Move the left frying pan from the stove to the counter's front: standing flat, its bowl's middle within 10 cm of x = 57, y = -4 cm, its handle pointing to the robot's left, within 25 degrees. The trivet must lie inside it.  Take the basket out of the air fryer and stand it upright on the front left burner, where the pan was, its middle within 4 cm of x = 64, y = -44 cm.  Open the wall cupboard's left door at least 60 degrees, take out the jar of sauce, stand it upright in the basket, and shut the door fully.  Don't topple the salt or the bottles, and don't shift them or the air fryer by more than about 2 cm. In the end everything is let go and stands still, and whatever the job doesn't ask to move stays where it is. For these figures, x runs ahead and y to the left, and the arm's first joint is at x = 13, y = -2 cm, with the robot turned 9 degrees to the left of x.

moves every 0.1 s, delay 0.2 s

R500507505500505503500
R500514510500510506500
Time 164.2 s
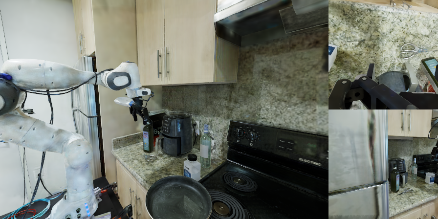C508 R465547450509597520427493568087e360498368

R501530522500520513491
R502543533500529518491
R505554541500536522487
R508560545499540524494
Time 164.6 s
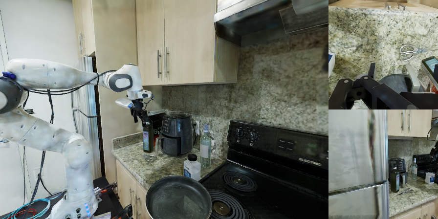C508 R463552454502598520438485577078e364495372

R509563545499542526489
R509562545499543526493
R509561545499543526487
R509561545499543526492
